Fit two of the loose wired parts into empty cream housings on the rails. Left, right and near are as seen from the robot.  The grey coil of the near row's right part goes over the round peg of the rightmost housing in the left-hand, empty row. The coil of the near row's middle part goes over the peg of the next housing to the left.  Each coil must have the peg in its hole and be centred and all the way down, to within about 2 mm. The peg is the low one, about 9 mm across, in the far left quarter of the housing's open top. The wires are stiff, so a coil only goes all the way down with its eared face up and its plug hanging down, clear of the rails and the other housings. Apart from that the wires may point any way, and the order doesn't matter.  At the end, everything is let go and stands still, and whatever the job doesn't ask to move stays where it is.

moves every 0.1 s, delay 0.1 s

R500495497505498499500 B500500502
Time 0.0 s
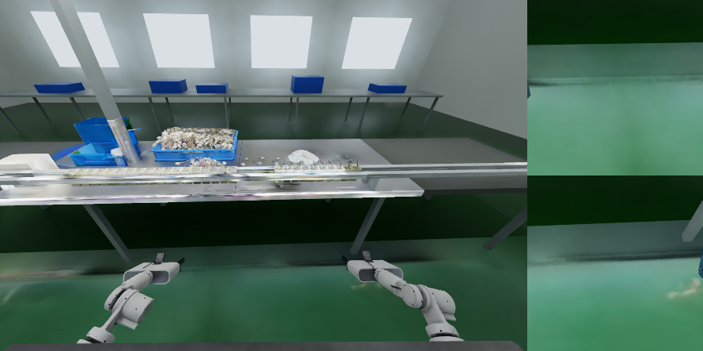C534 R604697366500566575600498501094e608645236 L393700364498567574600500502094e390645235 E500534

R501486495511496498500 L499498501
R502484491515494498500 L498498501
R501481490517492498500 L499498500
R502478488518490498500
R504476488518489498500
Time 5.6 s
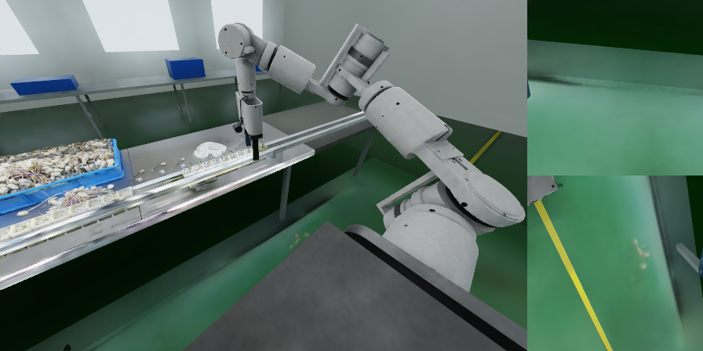C538 R485586391503600501467500594094e542528370 L333698265450567555574500567094e415644166 E460538

B520502518
B519502518
B519501517
B519501517
B519501517
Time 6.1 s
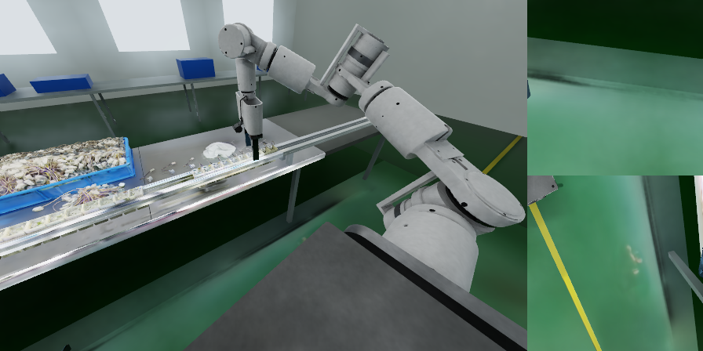C538 R488584395503600501468500595094e545526373 L336696270451567556575500566094e417642170 E460538

B519502518
B519502518
B519502518
B519502518
B519501518
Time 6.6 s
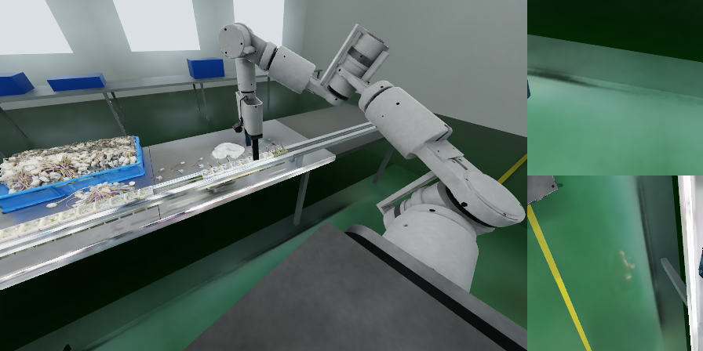C538 R488586391503600501468500595094e544528369 L335698266451567556575500566094e416644167 E460538

B519501517
B519501517
B519502517
B519502518
B519502518
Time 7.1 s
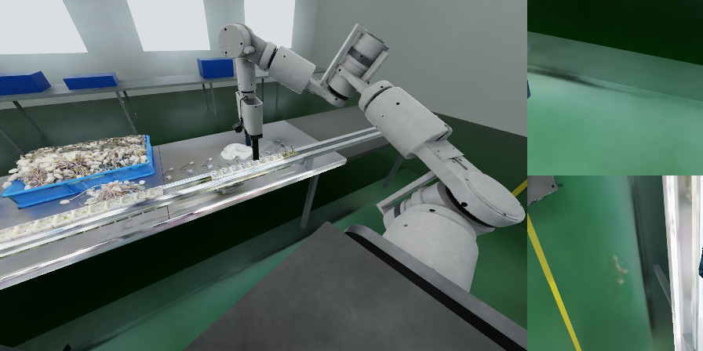C538 R488584392503600501468500595094e545526370 L336696267451567556575500566094e418642167 E460538

B519502518
B520501518
B520501518
B520501518
B519501517
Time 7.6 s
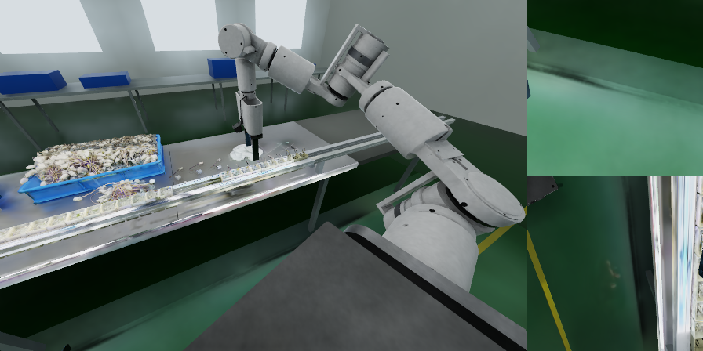C539 R488584395503600501468500595094e545526373 L335696271451567556575500566094e415642171 E460538

B519502517
B519502517
B519502518
B519501518
B519501518
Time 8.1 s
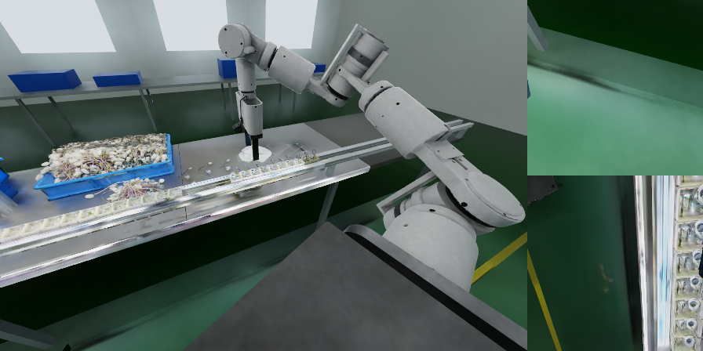C538 R493581393503600501468500595094e549523371 L340693269451567556575500566094e421639169 E460538

B519501518
B519502518
B519502518
B519502518
B519501517
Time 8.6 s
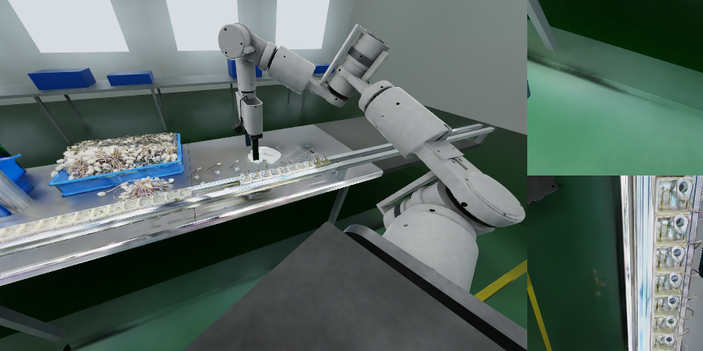C538 R488584393503600501467500595094e545526372 L336696268450567555575500567094e418642168 E460538

B519501517
B520501517
B520501518
B520501518
B519501518
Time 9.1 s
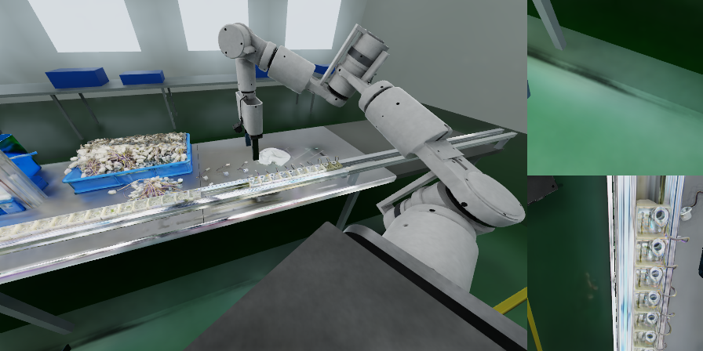C539 R489585391503600501469500595094e545527368 L335697267451567556575500566094e415643167 E460538

B519501518
B519502518
B519502518
B519502517
B519501517
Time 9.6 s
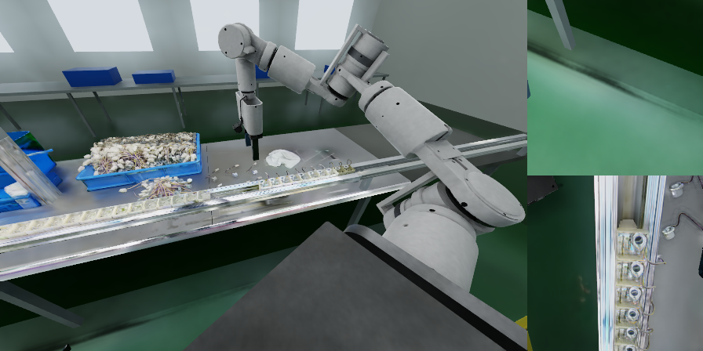C538 R490584392503600501469500595094e547527370 L337697269451567556576500566094e417643169 E460538

B519501517
B519501518
B519501518
B519501518
B519501518
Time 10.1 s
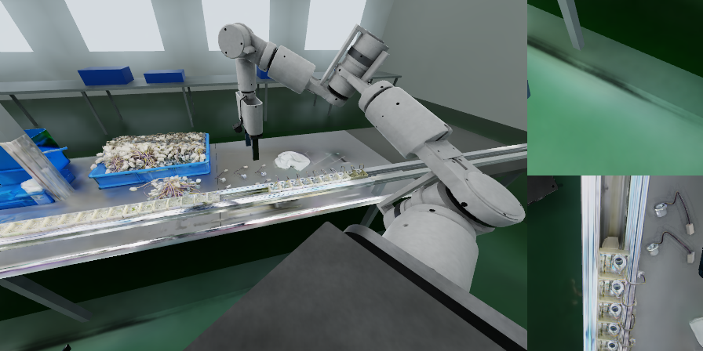C538 R488585394503600501468500595094e545527372 L336697269450567556575500567094e417643169 E460538

B520501518
B520501518
B520501518
B519502517
B519502517
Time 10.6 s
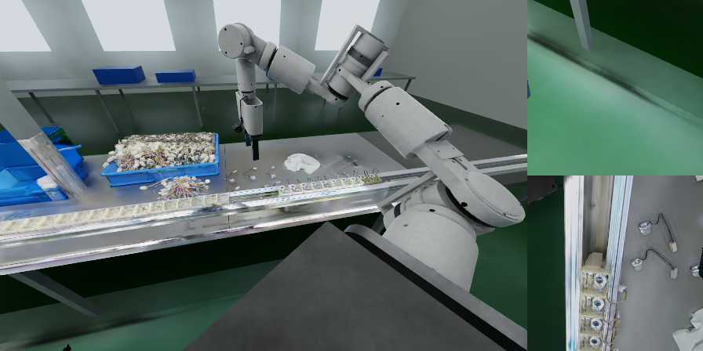C538 R488583390503600501469500595094e545525368 L334695267451567556575500566094e415641167 E460538

B519502517
B519501518
B519501518
B519501518
B519501518
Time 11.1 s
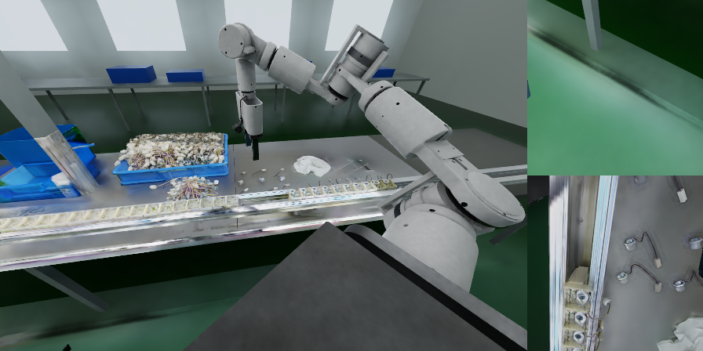C538 R492589392503600501469500595094e549531370 L339701269451567556575500566094e419647168 E460538

B519501517
B519501517
B519501518
B519501518
B520501518
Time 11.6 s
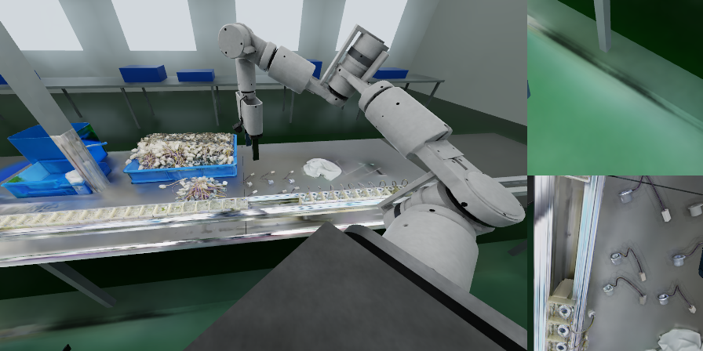C538 R489585396503600501468500595094e546527374 L336697271451567556575500566094e417643172 E460538

B520501518
B520501518
B519501517
B519501517
B519501517
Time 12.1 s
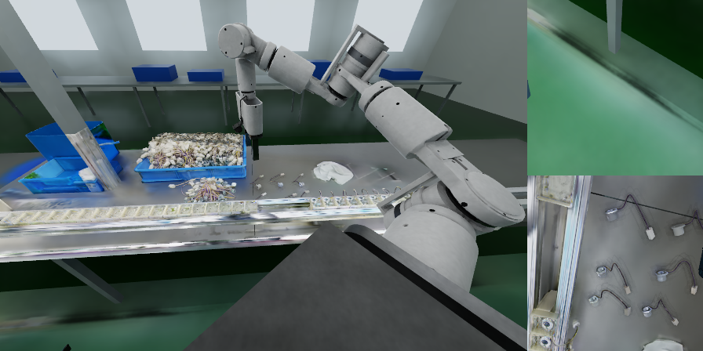C538 R492585392503600501469500595094e549528369 L338697269451567556576500565094e418644168 E460538

B519501518
B519501518
B519501518
B519501518
B519501518
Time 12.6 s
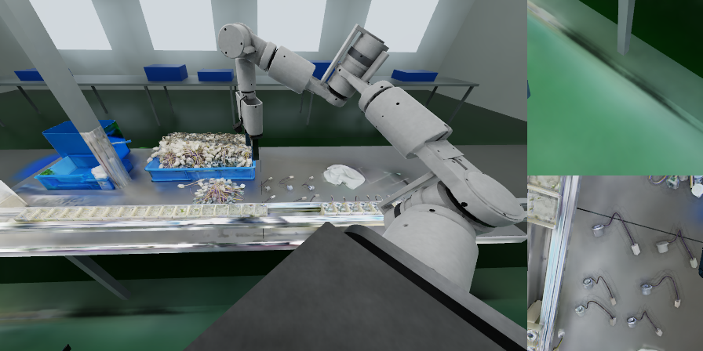C538 R490584394503600501468500595094e546526372 L336696270451567556575500566094e417642170 E460538

B519501518
B519501518
B519501517
B519501517
B514501513
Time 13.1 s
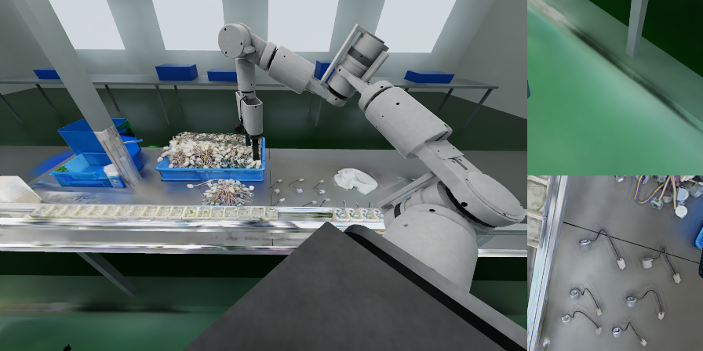C538 R488583394503600501466500594094e546525373 L338695266450567555574500568094e421641168 E460538

B510500508
hold
hold
hold
hold
